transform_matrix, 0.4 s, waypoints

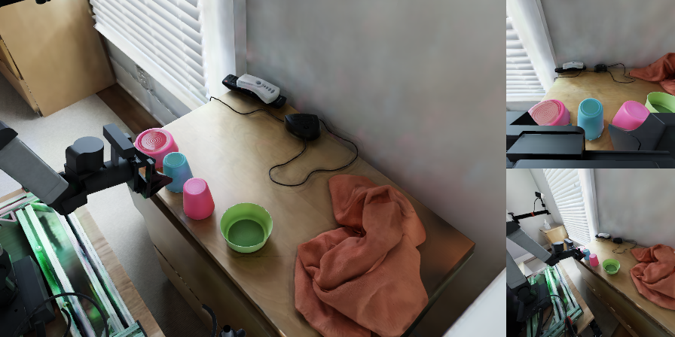R 401 105 70, 96 12 -27, 13 -99 1, 74. Camera 236 -585 881, 34 55 -76, 85 -53 0
matrix: 0.268 0.127 0.955 0.401 0.040 -0.992 0.121 0.105 0.963 0.006 -0.271 0.070; gripper: 0.074

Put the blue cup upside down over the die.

matrix: 0.552 0.125 0.824 0.378 0.091 -0.992 0.090 0.102 0.829 0.026 -0.559 0.142
